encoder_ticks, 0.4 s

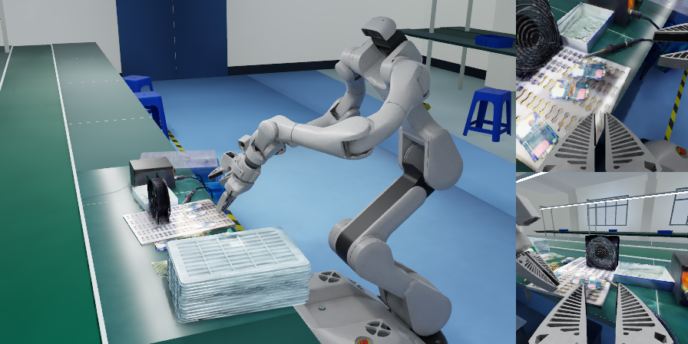R joints -83 -35 7 -110 29 1 19, 526 -237 78, 88 42 -21, 43 -90 0, 54. L joints -10 33 74 -97 -70 57 6, 558 -73 29, 31 -47 -83, -83 -55 0, 15. Camera 1061 1690 833, -32 -88 -34, -94 34 0
1108,1654,2125,796,2383,2058,2265,54,1936,2424,2891,948,1252,2696,2115,15

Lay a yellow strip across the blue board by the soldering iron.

1108,1654,2125,796,2383,2058,2265,54,1940,2424,2894,949,1255,2692,2115,12
